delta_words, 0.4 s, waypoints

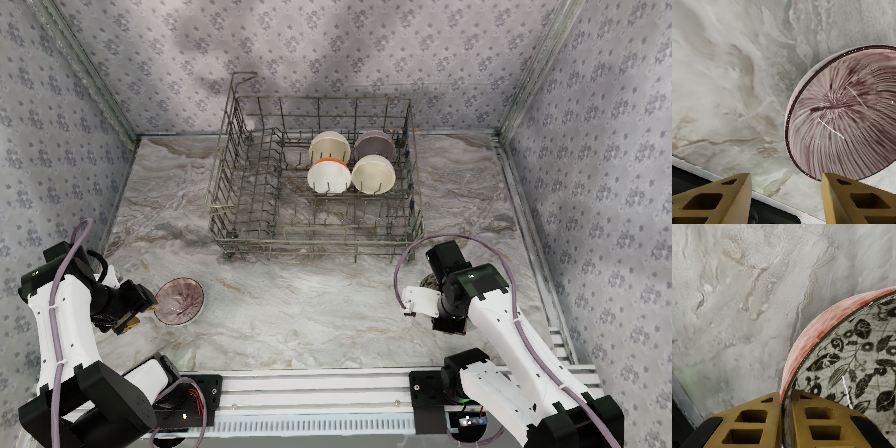R 229 827 258, 5 99 10, 20 -11 97, 3. L -413 792 254, 15 98 13, 73 -20 66, 34. Camera 902, -1 86 51, 100 1 0

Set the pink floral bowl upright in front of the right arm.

R right 6 down 1 away 16 tipaway 5 cw 1 close 3 L up 11 tipaway 0 close 1
